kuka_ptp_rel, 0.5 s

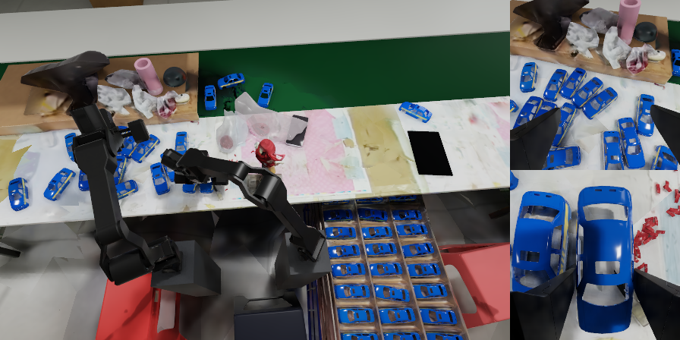R joints 57 123 97 -56 18 63, 285 112 46, 32 -6 -94, -13 -99 2, 48. L joints 18 71 75 -45 1 1, 339 338 281, 72 22 -66, 29 -96 -1, 86. Camera -165 -46 934, 47 -3 -88, -8 -100 -1

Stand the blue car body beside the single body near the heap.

R: PTP_REL {A1 -0.01, A2 0.37, A3 -1.46, A4 1.83, A5 0.00, A6 -0.01}
R: GRIP(37.6)
L: GRIP(86.0)
